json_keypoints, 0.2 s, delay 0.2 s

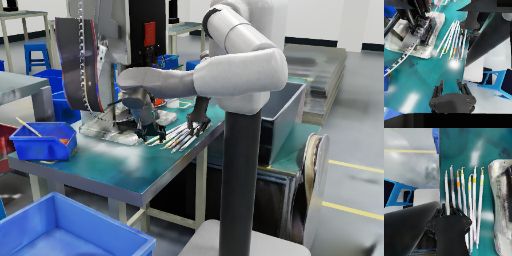R 145 76 279, -3 55 -84, 100 5 0, 15. L 172 315 347, 20 -61 -77, -95 -32 1, 43. Camera -394 1215 818, 40 -83 -38, -90 -44 1
{"right": {"points": [148.4, 10.8, 379.0, 127.6, 75.5, 278.5, 162.7, 77.3, 278.6]}, "left": {"points": [147.6, 387.2, 439.8, 142.0, 304.4, 347.6, 201.3, 324.6, 347.2]}}

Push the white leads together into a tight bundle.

{"right": {"points": [150.3, 11.5, 390.1, 123.4, 74.9, 286.2, 190.6, 77.4, 292.2]}, "left": {"points": [147.3, 387.2, 439.7, 141.4, 304.4, 347.4, 201.5, 324.9, 347.1]}}
